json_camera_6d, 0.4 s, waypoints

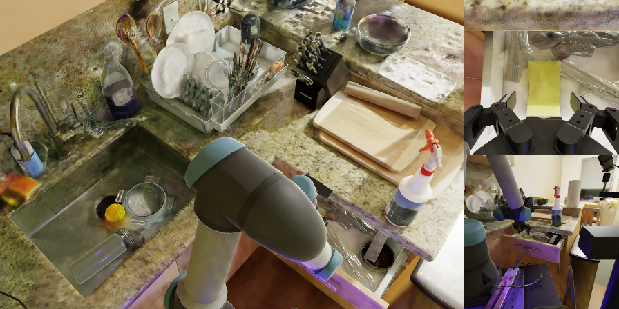R 236 197 1287, 22 38 90, 75 52 -41, 81. Camera 1247, 0 -62 -78
{"arm": {"position": [0.236, 0.197, 1.287], "rotation": [0.620, -0.766, 0.172, 0.753, 0.518, -0.406], "gripper": 0.081}}

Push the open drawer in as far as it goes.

{"arm": {"position": [0.151, 0.255, 1.202], "rotation": [0.619, -0.766, 0.172, 0.753, 0.518, -0.406], "gripper": 0.081}}
